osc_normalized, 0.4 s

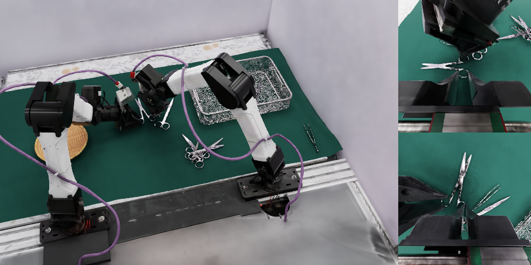R 378 13 18, 50 28 -82, 48 -88 0, 4. L 362 69 19, 16 -92 -37, -98 -18 1, 28. Camera -510 49 1008, 60 -14 -78, -23 -97 0

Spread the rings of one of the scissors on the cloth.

[0.000, 0.000, 0.000, 0.000, 0.000, 0.000, 1.00, 0.023, 0.053, 0.000, 0.001, -0.002, -0.181, 1.00]
